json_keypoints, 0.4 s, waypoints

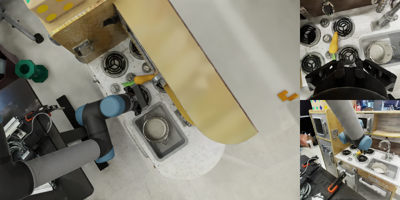R 710 -25 159, 30 -3 -95, -12 -99 0, 29. Camera 734 -93 1289, 2 3 -100, 86 -50 0
{"arm": {"points": [674.5, -21.0, 273.6, 713.0, -0.5, 159.2, 707.3, -48.7, 159.0]}}

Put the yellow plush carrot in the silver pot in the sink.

{"arm": {"points": [686.4, 106.8, 278.9, 755.1, 125.2, 169.0, 725.5, 26.0, 183.6]}}
